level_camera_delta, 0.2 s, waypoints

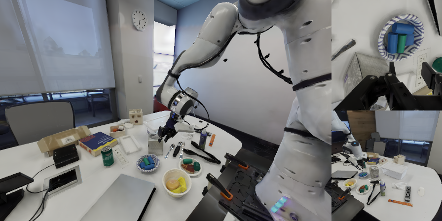R -4 413 599, -43 90 1, -77 -35 -53, 44. Camera 611, 1 34 94, 100 -4 0

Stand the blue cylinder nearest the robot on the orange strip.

R484540511503502501499
